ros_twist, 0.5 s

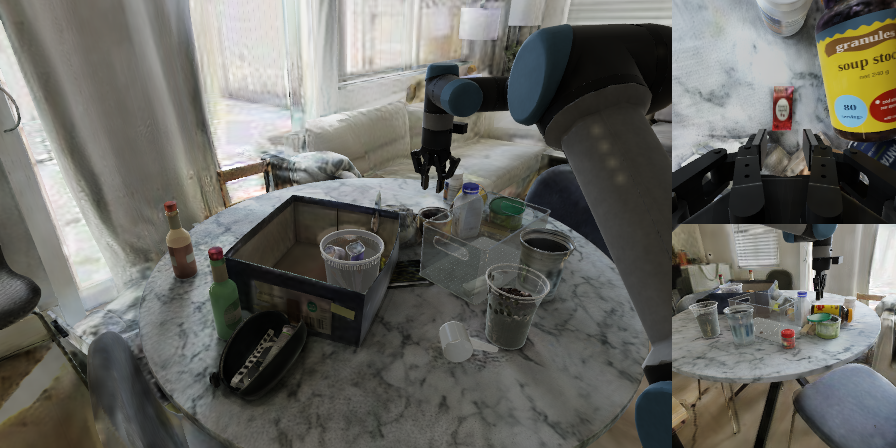R 779 -307 98, 0 0 -100, -98 -20 0, 33. Camera 107 520 520, 71 -53 -46, -61 -79 -3

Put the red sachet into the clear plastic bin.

twist: {linear: {x: -0.001, y: 0.000, z: 0.000}, angular: {x: 0.00, y: 0.00, z: 0.00}}
gripper: {position: 0.033}
